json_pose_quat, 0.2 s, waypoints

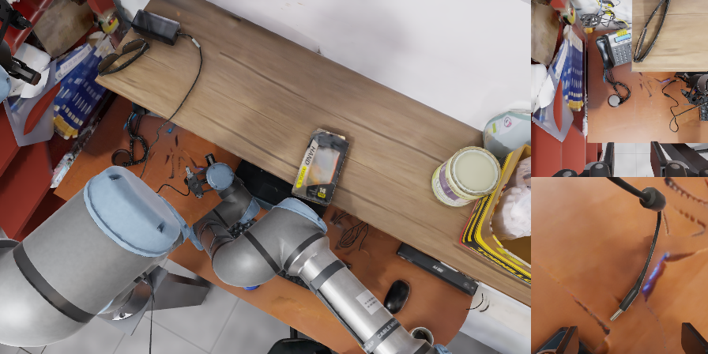R 421 348 59, 17 24 -96, 57 77 29, 87. L 295 643 781, 18 0 -98, 0 -100 0, 35. Camera 131 -1 1724, 21 11 -97, 47 -88 0
{"right": {"position": [0.421, 0.348, 0.059], "rotation": [0.042, 0.311, 0.939, 0.142], "gripper": 0.087}, "left": {"position": [0.295, 0.643, 0.781], "rotation": [0.001, 0.996, 0.000, 0.088], "gripper": 0.035}}

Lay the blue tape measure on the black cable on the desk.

{"right": {"position": [0.401, 0.327, 0.057], "rotation": [0.029, 0.342, 0.928, 0.145], "gripper": 0.088}, "left": {"rotation": [0.000, 0.996, -0.001, 0.088]}}
